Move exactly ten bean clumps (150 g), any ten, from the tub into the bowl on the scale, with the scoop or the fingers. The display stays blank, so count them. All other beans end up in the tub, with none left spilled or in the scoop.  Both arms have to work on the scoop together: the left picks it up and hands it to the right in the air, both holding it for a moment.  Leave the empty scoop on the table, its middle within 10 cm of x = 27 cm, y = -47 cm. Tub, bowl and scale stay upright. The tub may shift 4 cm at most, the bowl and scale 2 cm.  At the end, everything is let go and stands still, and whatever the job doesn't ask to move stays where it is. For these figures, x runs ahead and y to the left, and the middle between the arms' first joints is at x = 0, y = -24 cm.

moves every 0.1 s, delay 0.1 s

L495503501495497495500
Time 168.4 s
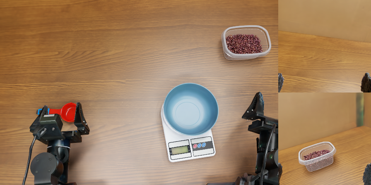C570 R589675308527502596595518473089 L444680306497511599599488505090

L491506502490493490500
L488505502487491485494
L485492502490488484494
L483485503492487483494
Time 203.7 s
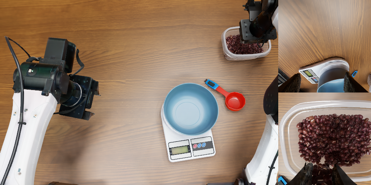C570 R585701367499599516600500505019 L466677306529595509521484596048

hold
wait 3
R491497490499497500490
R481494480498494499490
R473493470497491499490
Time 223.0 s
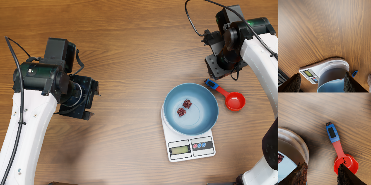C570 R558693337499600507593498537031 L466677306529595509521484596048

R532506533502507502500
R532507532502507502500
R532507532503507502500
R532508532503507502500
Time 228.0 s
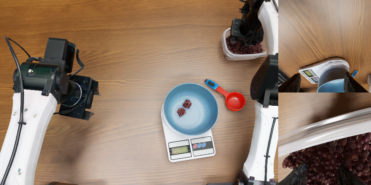C570 R583716373498600503598503478031 L466677306529595509521484596048

R499514492495499498500
R498513492496499498500
R498513493496499498500
R499513491495499498500
R499512492495499498500
R499512492496499498500
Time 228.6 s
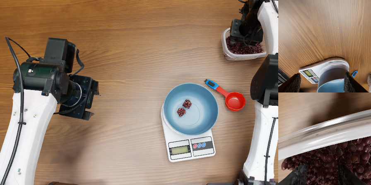C570 R584717373498600503597503478031 L466677306529595509521484596048

R499512494496499498500
R497510494497499499500
R496507496
R496505497
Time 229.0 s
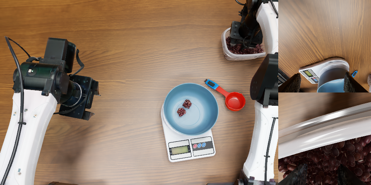C570 R584720371501600499598499478032 L466677306529595509521484596048

R497500501
R497497502
R497497502
R497497502
R498497502
R498497502
R498497502
R498497502
R498497502
R498497502
R498497502501500501489
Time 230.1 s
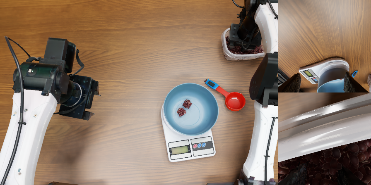C570 R584720370501600499598499479032 L466677306529595509521484596048

R498498502501500501489
R500498501501500500484
R503498501500500500489
R504498500500500499492
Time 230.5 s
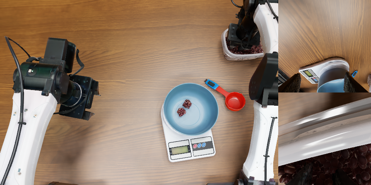C570 R582720370500600499598500479019 L466677306529595509521484596048

R504498501501500499492
R504485506504500499492
R504472509506500499490
R504460510510500498490
R506450510513500498490
R507449502513492498490
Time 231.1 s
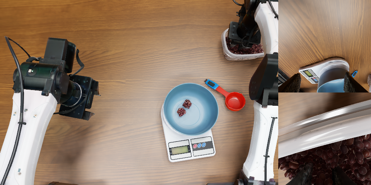C570 R582717371499600502598501479019 L466677306529595509521484596048

R508449496513485497490
R508455488511479497490
R510462483509477497490
R511471487507483497490
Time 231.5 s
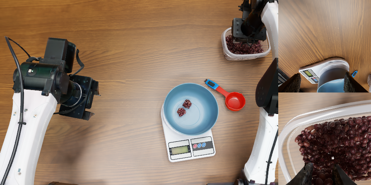C570 R582706369498599511600502496019 L466677306529595509521484596048

R511477494506489497490
R508482499505494497490
R507485499504497498490
R508484500504499498490
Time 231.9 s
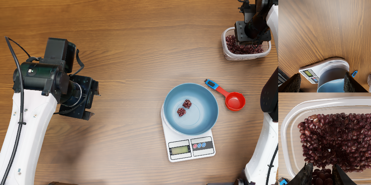C570 R582705367498599513600502504019 L466677306529595509521484596048

R508483500504499498490
R507484501504500498490
R506489501503500498490
R504496500
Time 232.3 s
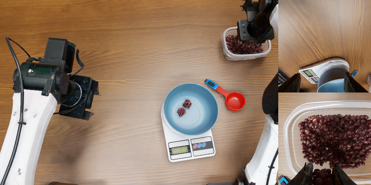C570 R584700368498599517600501505019 L466677306529595509521484596048

R502501499
R502503499
R501502499
R501502499
R501502500
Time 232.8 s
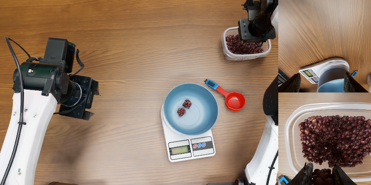C570 R584700367499599517600500506019 L466677306529595509521484596048

hold
hold
hold
R492497490499497500490
R484494479498494500490
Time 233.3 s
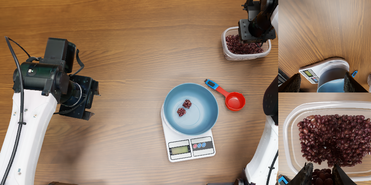C570 R584701367499599516600500506019 L466677306529595509521484596048

R477490470498491500490
R473484470500490499490
R470484470500488499490
R470487470499488499490
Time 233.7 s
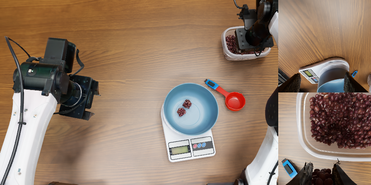C570 R578698356498599513599500513019 L466677306529595509521484596048

R472490470498488499490
R472491469498489499490
R473490468498489499490
R473489467498489499490
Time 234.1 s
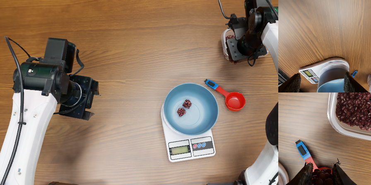C570 R569694346498599511597499524019 L466677306529595509521484596048

R473490466497488499490
R473492465496488499490
R473494465496488499490
R473495465496487499490
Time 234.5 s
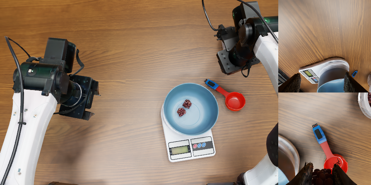C570 R561691335498600509594499535019 L466677306529595509521484596048

R473497464496486499490
R474498464496485498490
R474500464495485498490
R475501464495484498490
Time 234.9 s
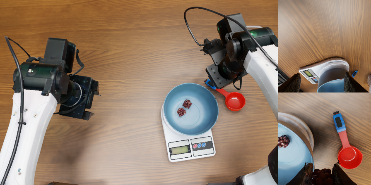C570 R552690324498600505587499549019 L466677306529595509521484596048

R477509466495485498490
R479516468495486498490
R485528475496491499490
R489535484498495499490
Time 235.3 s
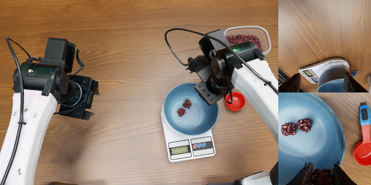C570 R546694314499600501579500561019 L466677306529595509521484596048

R493539488498498499490
R494539488
R497527490497500499490
R498516491496501499490
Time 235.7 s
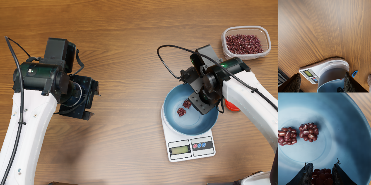C570 R544705312499600502578499563019 L466677306529595509521484596048

R498510495497501499490
R498509496497501499490
R498509495497500499490
R498509495497500499490
